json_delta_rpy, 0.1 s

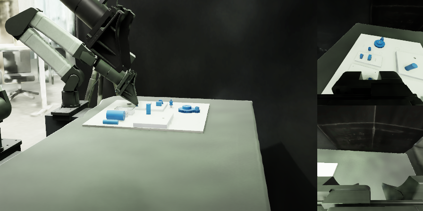R 337 -243 236, 75 2 -66, 3 -100 1, 73. L 229 309 31, 79 20 -58, 25 -97 0, 10. Camera 558 -1025 333, -17 96 -22, 98 18 0

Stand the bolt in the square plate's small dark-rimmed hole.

{"left": {"position": {"x": 1.8, "y": 0.6, "z": 3.5}, "rotation": {"roll": 0.0, "pitch": -0.3, "yaw": 0.0}, "grip": 0.00}}
